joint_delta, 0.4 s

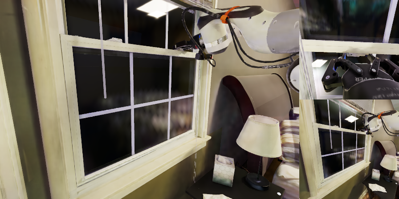R joints 12 25 -39 -65 74 152 -62, 827 -205 815, 99 1 -16, -2 100 -4, 88. Camera 219 536 692, 74 -64 -20, -65 -76 1

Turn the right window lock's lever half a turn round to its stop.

R477501516508496481515500
